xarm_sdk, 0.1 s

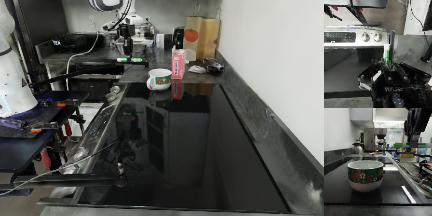R 447 262 159, 0 1 -100, 0 100 1, 17. Camera 661 -770 445, -4 88 -48, 100 5 0
arm.set_servo_cartesian([446.8, 262.1, 159.4, 179.2, -0.3, -179.8])
arm.set_gripper_position(174)

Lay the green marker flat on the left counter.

arm.set_servo_cartesian([444.9, 306.5, 142.7, 180.0, 0.2, -181.3])
arm.set_gripper_position(0)
